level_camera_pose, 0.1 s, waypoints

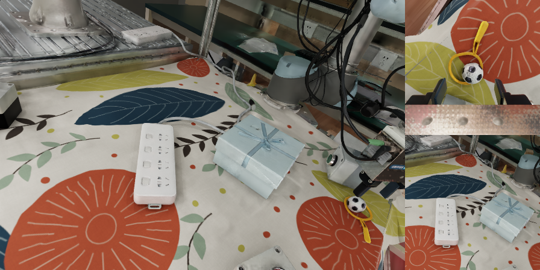R 418 307 298, 0 100 0, -99 0 -11, 62. Camera 368, 13 61 78, 98 -21 0
R605577325500600500401500489062

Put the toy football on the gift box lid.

R605580324500600500401500488062
